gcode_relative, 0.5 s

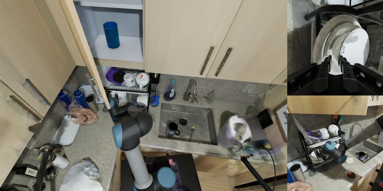R 625 427 144, 61 0 -79, 79 0 61, 20. Camera -156 133 1300, 60 4 -80, 6 -100 0

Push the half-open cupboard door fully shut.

G91 G1 X-21.4 Y0.0 Z12.1 A-0.1 B-4.2 C0.2 S19.9
